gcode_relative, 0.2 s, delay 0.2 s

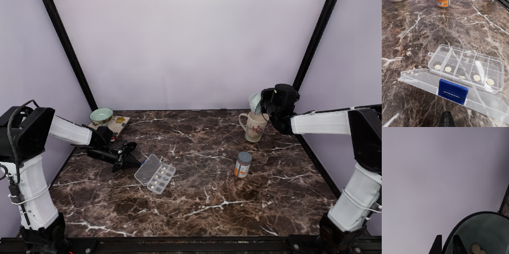R 519 -325 254, 99 -12 -8, -9 -14 -99, 14. L 298 217 47, -4 -89 -46, -100 4 2, 0. Camera -176 -1 655, 76 0 -65, 0 -100 -1

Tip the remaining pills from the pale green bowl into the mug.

T1 G91 G1 X-3.7 Y-4.1 Z-1.7 A2.3 B-1.9 C-0.2 S0.0
